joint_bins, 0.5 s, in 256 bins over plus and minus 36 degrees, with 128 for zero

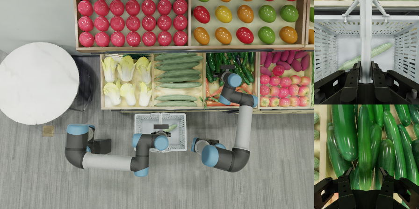R joints -195 -94 103 -124 -83 -14, 573 -509 344, 43 0 -91, 0 -100 0, 47. L joints -273 -76 67 -81 -80 -93, 145 -74 395, 18 0 -98, 0 -100 0, 17. Camera 162 -51 1651, 14 0 -99, 0 -100 0

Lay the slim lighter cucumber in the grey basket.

127 129 129 128 129 127 22 128 128 128 128 128 128 0
